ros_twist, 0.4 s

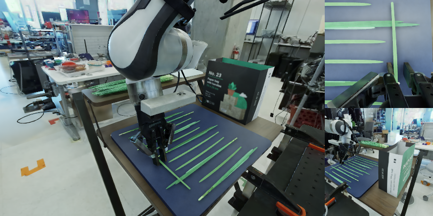R 546 225 29, -38 1 -92, -1 100 1, 23. Camera 290 437 361, 68 -57 -46, -62 -78 4

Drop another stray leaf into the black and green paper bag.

twist: {linear: {x: -0.001, y: -0.001, z: -0.001}, angular: {x: 0.00, y: 0.00, z: 0.00}}
gripper: {position: 0.023}
